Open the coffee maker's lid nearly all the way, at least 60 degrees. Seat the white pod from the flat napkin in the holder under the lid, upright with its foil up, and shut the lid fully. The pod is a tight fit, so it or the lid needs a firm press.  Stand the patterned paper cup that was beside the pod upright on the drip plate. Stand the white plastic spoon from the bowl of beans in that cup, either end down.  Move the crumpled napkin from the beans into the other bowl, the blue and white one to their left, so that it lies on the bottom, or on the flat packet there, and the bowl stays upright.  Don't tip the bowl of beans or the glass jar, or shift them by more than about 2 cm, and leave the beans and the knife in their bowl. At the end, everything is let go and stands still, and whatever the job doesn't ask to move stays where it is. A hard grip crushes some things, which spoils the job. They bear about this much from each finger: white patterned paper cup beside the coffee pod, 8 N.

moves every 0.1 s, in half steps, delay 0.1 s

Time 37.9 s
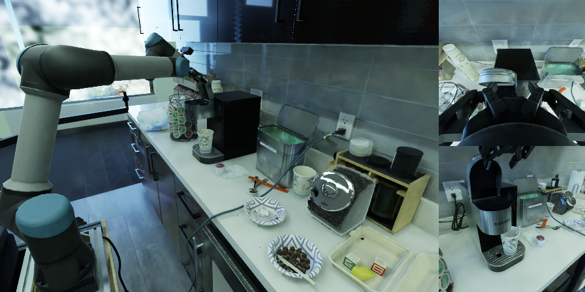C523 R479547555567564537549500413074

hold
R480498490
R464498479
R445506449500498500500
R435512421
R454532381500494500500
R477548350500492500500
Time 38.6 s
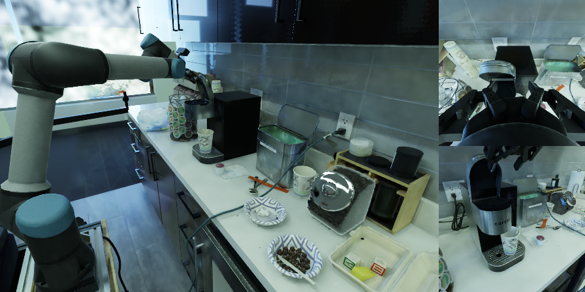C523 R475548551566565537549500413074

R499562328500490500500
R516572314501490498500
R527584311501490498500
R531592311501490498500
